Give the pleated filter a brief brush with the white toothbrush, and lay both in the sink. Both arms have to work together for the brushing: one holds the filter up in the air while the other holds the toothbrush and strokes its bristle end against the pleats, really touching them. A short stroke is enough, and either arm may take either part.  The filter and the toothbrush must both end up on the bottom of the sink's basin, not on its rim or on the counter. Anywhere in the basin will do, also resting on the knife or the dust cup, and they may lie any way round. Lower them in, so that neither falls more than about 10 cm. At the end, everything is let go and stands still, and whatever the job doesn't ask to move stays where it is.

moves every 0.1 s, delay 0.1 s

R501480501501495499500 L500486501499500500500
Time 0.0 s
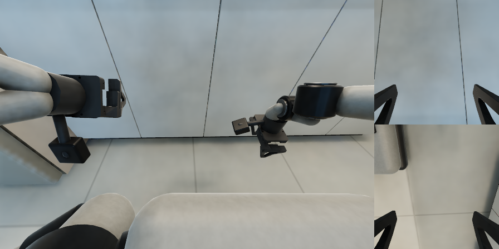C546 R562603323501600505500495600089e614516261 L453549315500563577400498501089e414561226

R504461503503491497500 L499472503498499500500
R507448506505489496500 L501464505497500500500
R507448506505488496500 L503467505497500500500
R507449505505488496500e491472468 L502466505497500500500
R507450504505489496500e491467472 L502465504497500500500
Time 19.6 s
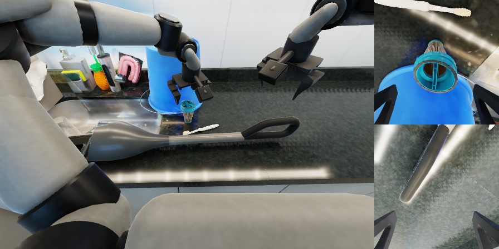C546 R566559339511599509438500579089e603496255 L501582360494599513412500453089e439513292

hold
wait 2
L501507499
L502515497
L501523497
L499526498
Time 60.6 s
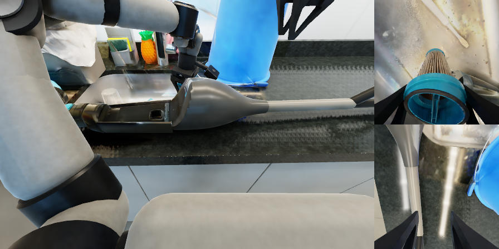C546 R557525343500600500491500600037e578479254 L496579367488599504467500406059e449507295

L499532502e495525510
L499530502e495527509
L499532498
L497525502
L498516503
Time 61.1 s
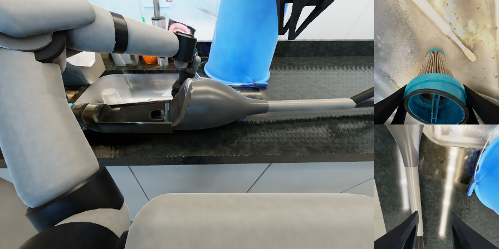C546 R557525343500600500491500600037e578479254 L496592367488599505466500406059e448515298

L498509502
L498505501500499501522
L498502501500500501522
L499501501500500501520
L498501501
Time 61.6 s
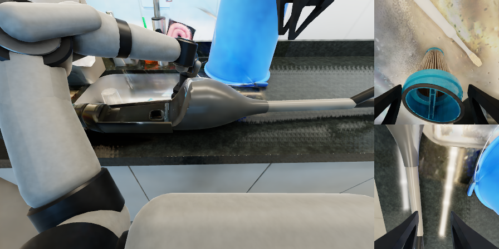C546 R557525343500600500491500600037e578479254 L496594367487599505466500406079e449517299

L498501501e498504500
L498501501
hold
L501489500
L502477499
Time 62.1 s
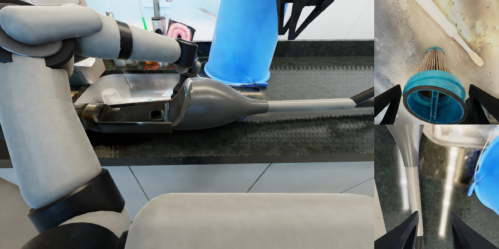C546 R557525343500600500491500600037e578479254 L496595367486599504466499406079e449516299

L505462499
L506450500
L503445497
L500443492e492481485
L496443488e489480481
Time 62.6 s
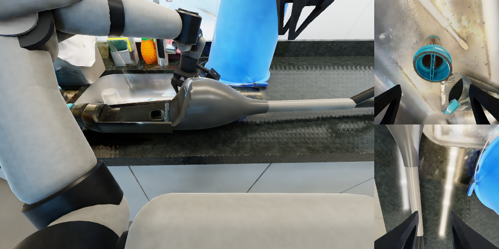C546 R557525343500600500491500600037e578479254 L497573365486599504467499406079e448508294

L492444486
L490445485
L492448482
L494454483
L494459485e500475477
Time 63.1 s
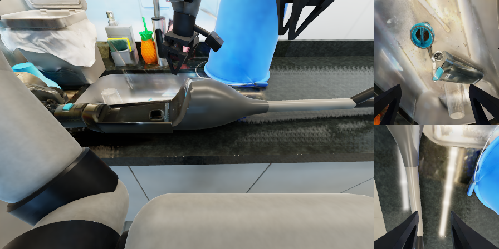C546 R557525343500600500491500600037e578479254 L493547358486599505467500405079e444499286

L496477491e502481484
L499489497
L502499499
hold
hold
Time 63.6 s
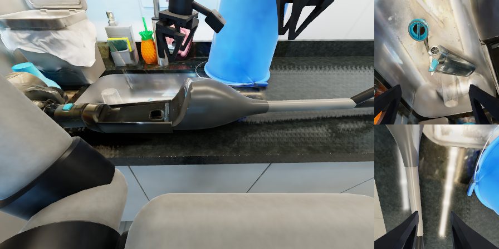C546 R557525343500600500491500600037e578479254 L492540356486599505467501406079e445493281

hold
hold
L500502499
hold
hold
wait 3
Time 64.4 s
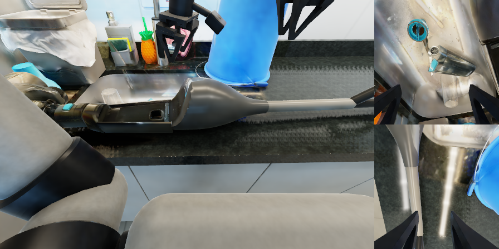C546 R557525343500600500491500600037e578479254 L492540356486599505467500406079e445493281

hold
hold
hold
hold
hold
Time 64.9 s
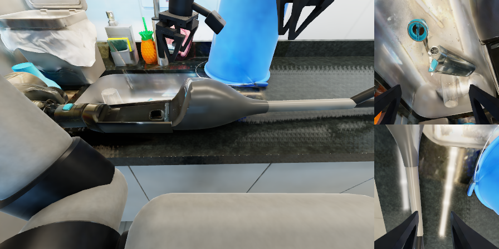C546 R557525343500600500491500600037e578479254 L492540356486599505467500406079e444493281

hold
hold
hold
hold
hold
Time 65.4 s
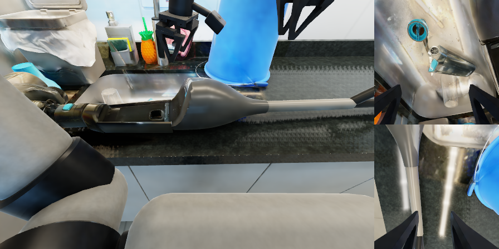C546 R557525343500600500491500600037e578479254 L492540356486599505467500406079e444493281

done
